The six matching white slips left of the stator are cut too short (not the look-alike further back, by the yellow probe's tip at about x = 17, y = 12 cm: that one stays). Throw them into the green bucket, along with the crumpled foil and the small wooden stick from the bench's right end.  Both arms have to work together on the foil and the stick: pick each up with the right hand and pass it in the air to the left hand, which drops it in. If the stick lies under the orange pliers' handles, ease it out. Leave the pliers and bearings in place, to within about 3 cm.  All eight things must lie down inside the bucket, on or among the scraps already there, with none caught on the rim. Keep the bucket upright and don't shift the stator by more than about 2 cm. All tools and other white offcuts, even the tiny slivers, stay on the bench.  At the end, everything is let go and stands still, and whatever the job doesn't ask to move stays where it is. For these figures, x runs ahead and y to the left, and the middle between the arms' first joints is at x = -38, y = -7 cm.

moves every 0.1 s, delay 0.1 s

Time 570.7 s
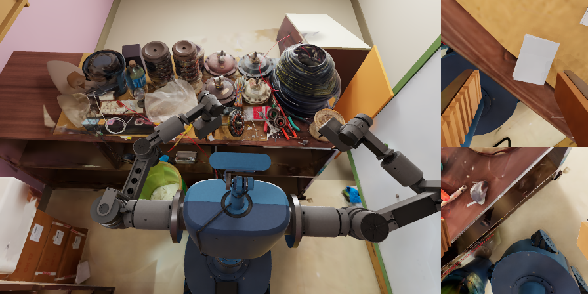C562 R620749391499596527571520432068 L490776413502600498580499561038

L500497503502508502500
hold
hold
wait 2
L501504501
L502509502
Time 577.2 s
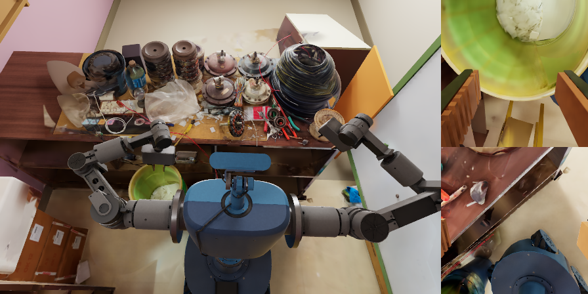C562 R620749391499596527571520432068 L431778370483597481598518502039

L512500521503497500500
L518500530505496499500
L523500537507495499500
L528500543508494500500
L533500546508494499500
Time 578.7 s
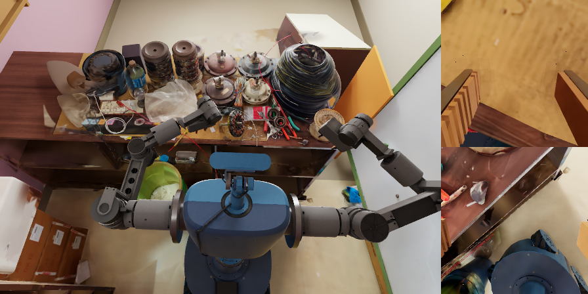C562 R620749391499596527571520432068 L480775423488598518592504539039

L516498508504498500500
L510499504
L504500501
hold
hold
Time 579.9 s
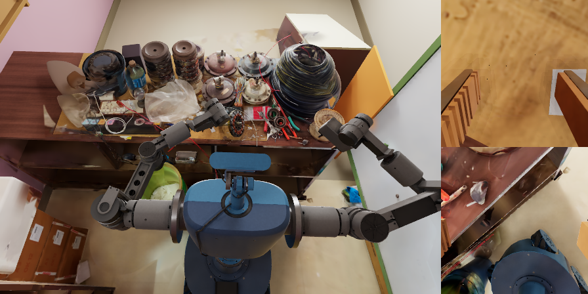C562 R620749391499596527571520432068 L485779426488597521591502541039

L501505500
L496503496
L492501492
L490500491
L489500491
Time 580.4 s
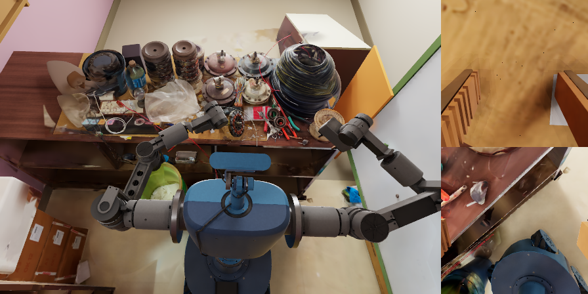C562 R620749391499596527571520432068 L483780424488597522591502541039

L489500491
L489500491
L493501494
L494501495
L493500494
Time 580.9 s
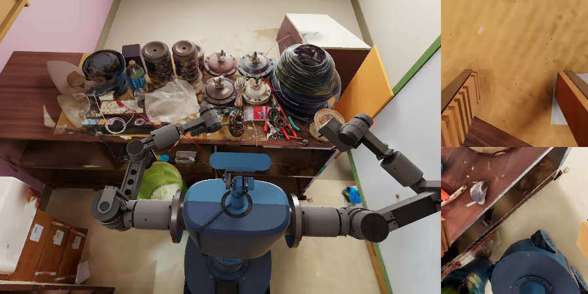C562 R620749391499596527571520432068 L479780421488597523591502541039

L493500494
L497496497
L499492499
L504492500496500498500
L508493500492500495500
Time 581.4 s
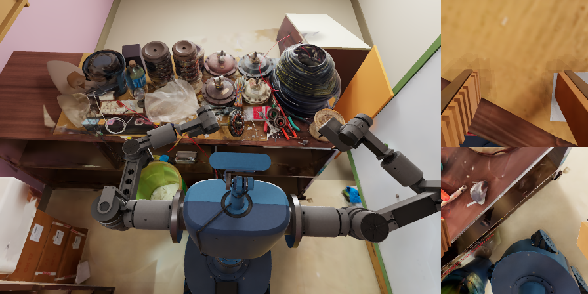C562 R620749391499596527571520432068 L477779419489598519591502541039

L511494500491500494500
L511494500491500494500
L511493499491500494500
L510493500490499494500
L507496500494499496500
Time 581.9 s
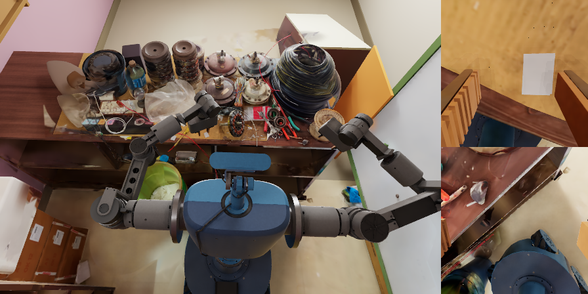C562 R620749391499596527571520432068 L482775419499600501592500540039

L504499498
hold
hold
hold
hold
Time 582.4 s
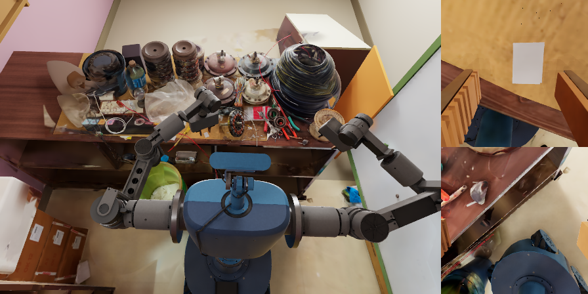C562 R620749391499596527571520432068 L484775418500600500592500540039

L501504501500500500491
L502508501500500500491
L503509500
L503510500500499500500
L502510501
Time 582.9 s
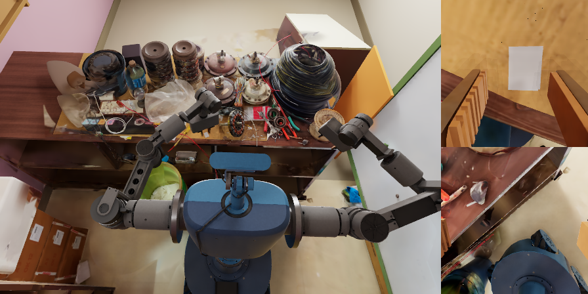C562 R620749391499596527571520432068 L484778419501600500591499541031

L503510501
L502506500
L501503500
L500503501
L500502500500499500469
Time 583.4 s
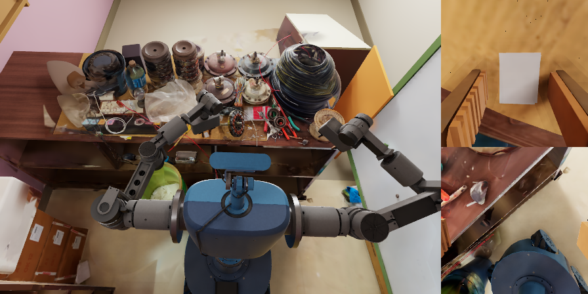C562 R620749391499596527571520432068 L485781419501600500591499542031

L500501500500499500469
L500500500500500500483
L500500500500500500483
L500500500500500500483
L500495500
L500489500
L499487499
L499487498
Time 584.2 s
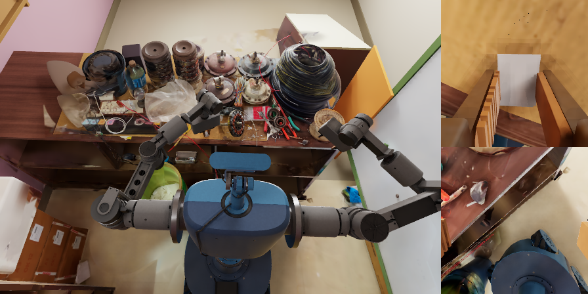C562 R620749391499596527571520432068 L485779419501600500591499542018

L498487498
L498487497
L499492498
L500498500
hold
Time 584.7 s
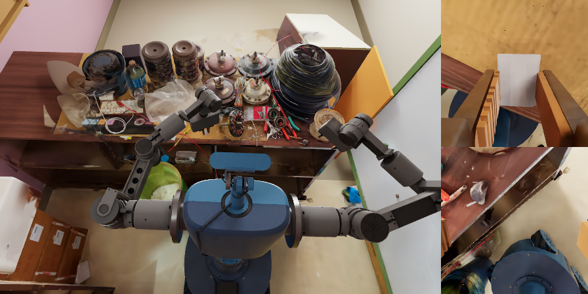C562 R620749391499596527571520432068 L485774418501600500591499542018

hold
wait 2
L498500500
L492500499499501500490
L485500497
L478500495498502499490
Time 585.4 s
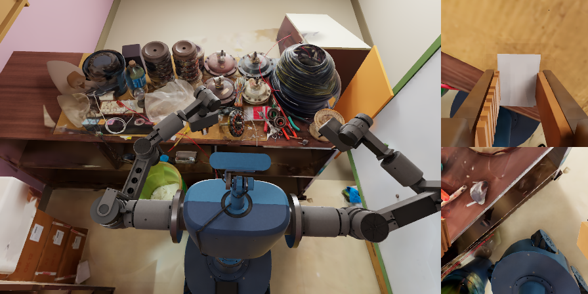C562 R620749391499596527571520432068 L483774418501600499591500541018

L470501493496503499490
L465501489495502499490
L461501484495502499490
L457501479495503499490
L455501474495504499490
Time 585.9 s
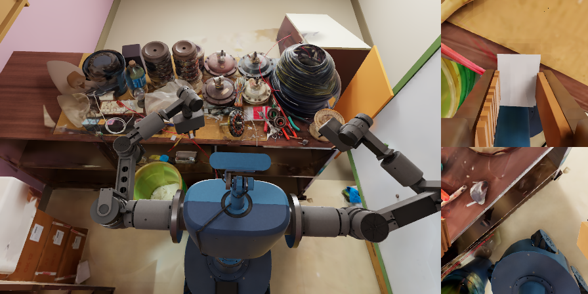C562 R620749391499596527571520432068 L463774411502600491593502536018

L455501468495504499490
L456502463495503499490
L459502460495503499490
L462502458495503499490
L467502457495503499490
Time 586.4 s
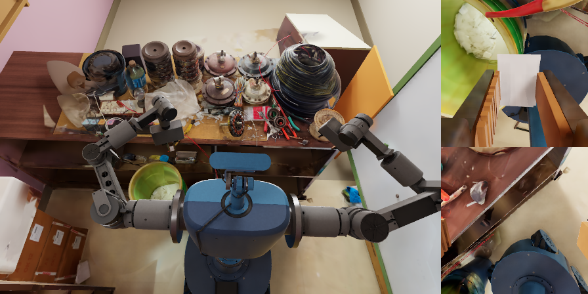C562 R620749391499596527571520432068 L442775394502598482596503529018

L472502459495503499490
L477501463496503499490
L482501469497502499490
L487501477
L493501486499501500490
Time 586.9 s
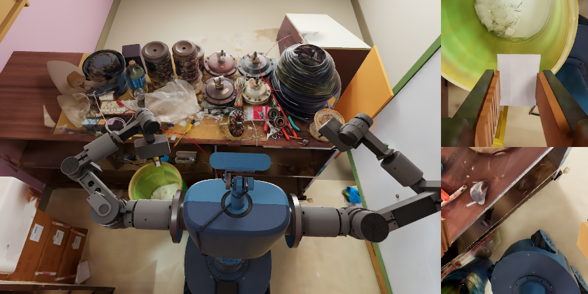C562 R620749391499596527571520432068 L429776374502597475597504524018

L497500495
hold
hold
hold
hold
L500500500500500500514
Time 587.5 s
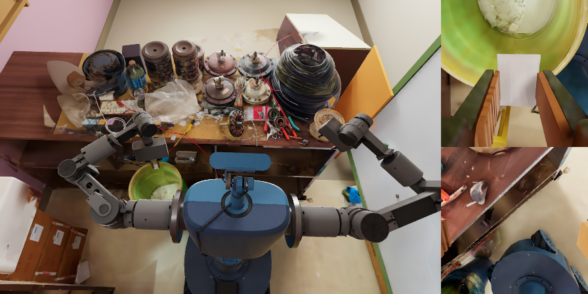C562 R620749391499596527571520432068 L428776372502597474597504523018

L500499500500500500513
L500499500500500500505
hold
hold
hold
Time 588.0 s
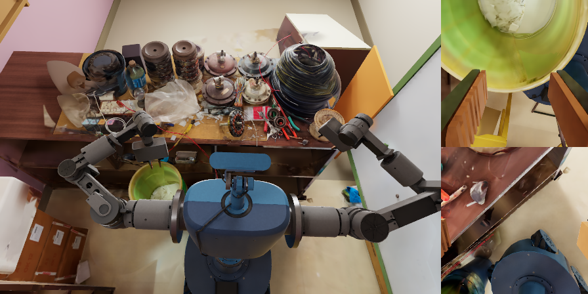C562 R620749391499596527571520432068 L428776372502597474597504523032

L502500510502501500500
L507501534506506500500
L513502561511512500500
L518501575514515502500
L521499574514515503500
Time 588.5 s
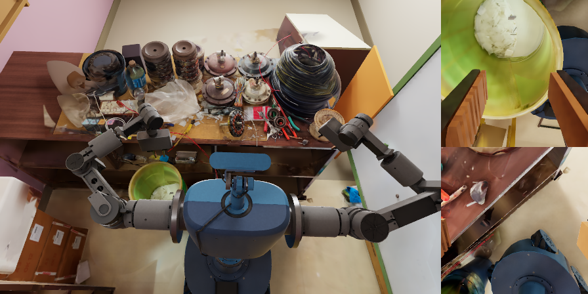C562 R620749391499596527571520432068 L433776395499599489600502508032

L520498561511514503500
L514499538507509503500
L507499514503503501500
L502500502
hold
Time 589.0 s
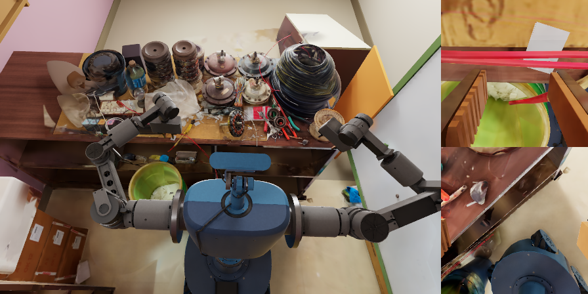C562 R620749391499596527571520432068 L440775412495600500600505495032

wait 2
L500503504
L499507507
L499508507
L499508507500500499500
L499508507
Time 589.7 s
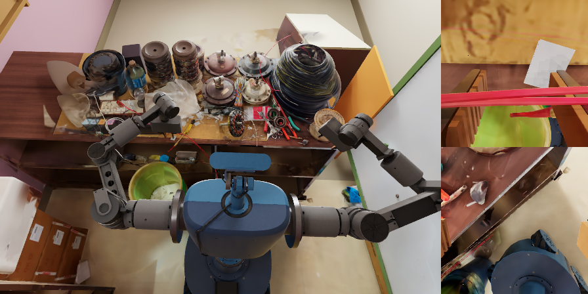C562 R620749391499596527571520432068 L439779415496600500600504495032

L499508507
L500506504
L501505501
L497503503
L494501505
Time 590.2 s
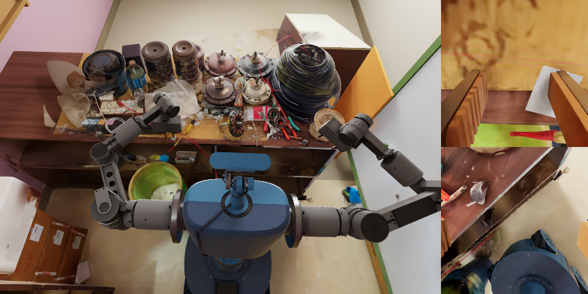C562 R620749391499596527571520432068 L439781417496600500600504494031

L493500506
L492500506
L495497504
L499493501
L503491496500501499500
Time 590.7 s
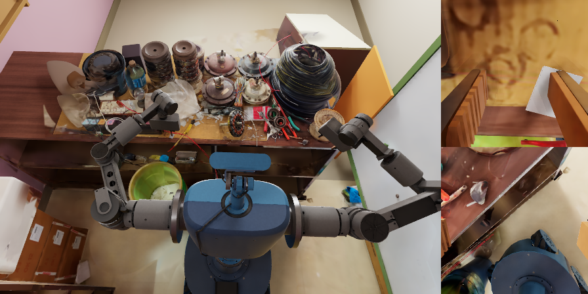C562 R620749391499596527571520432068 L436780420496600500600504495031

L506492493500502498500
L506492491500503498500
L506492491500503498500
L506493491500502498505
L506493491500502499505
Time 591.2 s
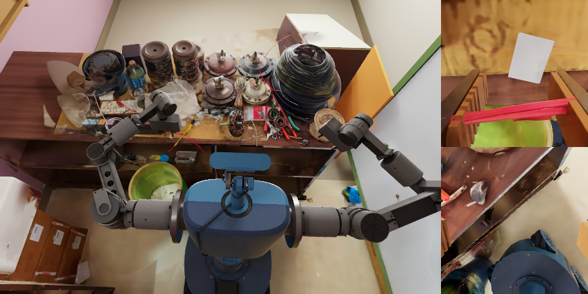C562 R620749391499596527571520432068 L439777415500600500600501490033

L503495495
L501499499
hold
hold
L500504501500504500495
L499508501500508500495
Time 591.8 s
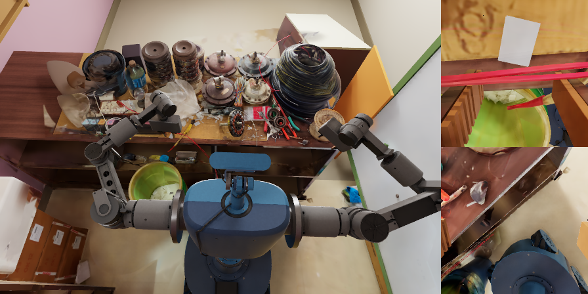C562 R620749391499596527571520432068 L440775414500600500599500486033

L499510502500508500500
L499510502500508500500
L499509502500508500500
L499509502500508500500
L499508501500505500500
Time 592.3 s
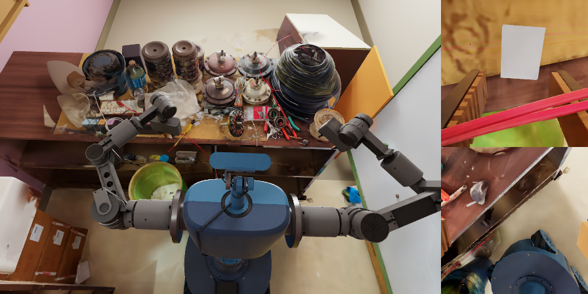C562 R620749391499596527571520432068 L440780415500600500596500471032

L500505500
L500502500500500500468
L500501500500500500468
L500501500500500500482
L500500500500500500482
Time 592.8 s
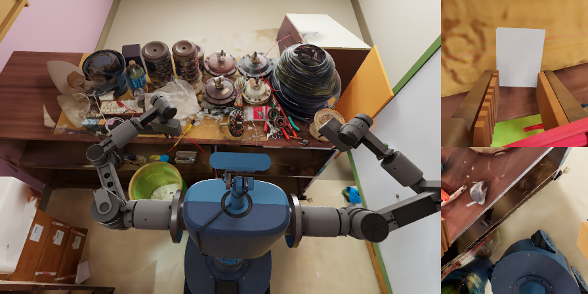C562 R620749391499596527571520432068 L439781415500600500595500470019

L500500500500500500482
L500495500
L500489500
L500489499
L501491497
L500491496
L500491496
L500491496
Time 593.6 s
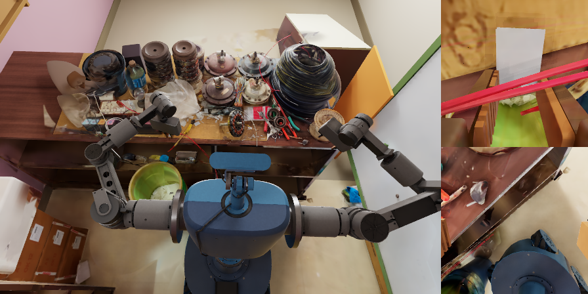C562 R620749391499596527571520432068 L440776413500600500595500469019

L500491496
L500495498
hold
hold
hold
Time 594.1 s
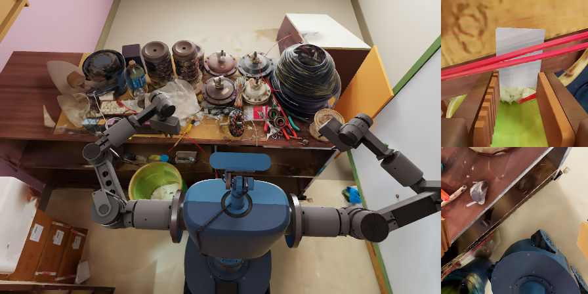C562 R620749391499596527571520432068 L440774413500600500595500469019

L490517470490501500490
L469546403469504502490
L455551354454506503490
L463529378462505501490
L483508447483502500490
L496501490497501500490
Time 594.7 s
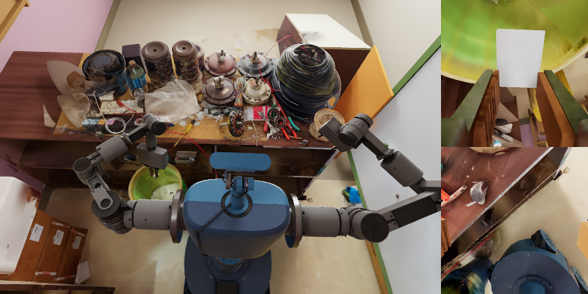C562 R620749391499596527571520432068 L422790364494586449593487466019

hold
hold
hold
hold
L500499500500500500522
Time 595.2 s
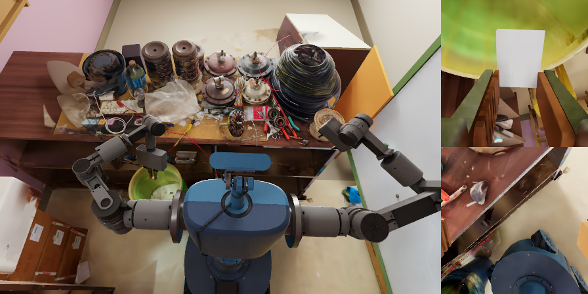C562 R620749391499596527571520432068 L423790363493586449593486466019

L500499500500500500522
L500500500500500500511
hold
hold
hold
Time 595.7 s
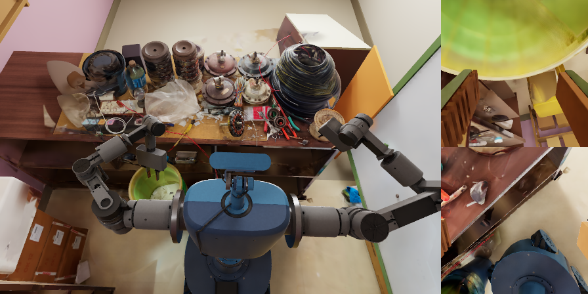C562 R620749391499596527571520432068 L423790364493586449593487466040

hold
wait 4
R499501502500502500500
R498503506498506502500
R496505511496511503500
R492509516495516504500
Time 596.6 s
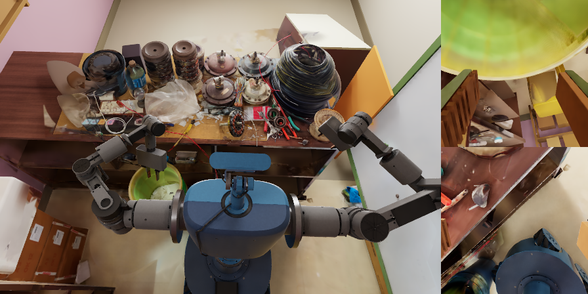C562 R620750394499597525563520425068 L423790364493586449593487466040

R489513519494519505500
R486516521493522505500
R483520522493525505500
R480523521492526505500
R478525519492526504500
